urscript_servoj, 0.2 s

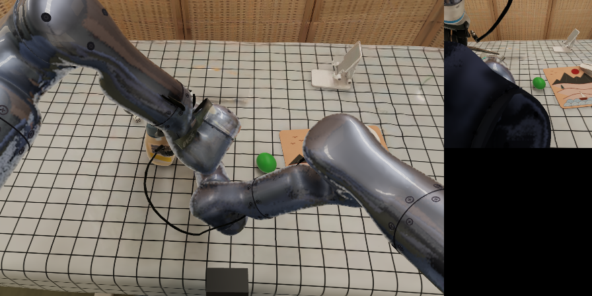R joints 92 -124 21 -55 -1 60 -2, 440 162 74, 5 93 -38, 99 -8 -7, 36, tips -14 97 115, -32 129 141, -36 80 97, -44 81 71, -62 81 66. L joints -104 -94 -7 -80 -59 84 58, 441 172 136, -2 4 -100, 91 41 0, 43, tips 1 93 124, 19 128 147, 22 76 85, 36 79 71, 53 80 66. Camera 8 -1 699, 56 4 -83, 5 -100 -1
servoj([1.6008, -2.1653, 0.3642, -0.9572, -0.0243, 1.0401, -0.0428]) # right
rq_move(167) # right
set_thumb([-0.014, 0.097, 0.115]) # right
set_index([-0.032, 0.129, 0.141]) # right
set_middle([-0.036, 0.080, 0.097]) # right
set_ring([-0.044, 0.081, 0.071]) # right
set_little([-0.062, 0.081, 0.066]) # right
servoj([-1.8185, -1.6355, -0.1298, -1.3951, -1.0312, 1.4701, 1.0080]) # left
rq_move(148) # left
set_thumb([0.001, 0.093, 0.124]) # left
set_index([0.019, 0.128, 0.147]) # left
set_middle([0.022, 0.076, 0.085]) # left
set_ring([0.036, 0.079, 0.071]) # left
set_little([0.053, 0.080, 0.066]) # left

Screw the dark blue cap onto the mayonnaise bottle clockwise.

rq_move(255) # right
set_thumb([-0.014, 0.097, 0.116]) # right
servoj([-1.7774, -1.5518, -0.0683, -1.5918, -0.8706, 1.3929, 0.9447]) # left
rq_move(255) # left
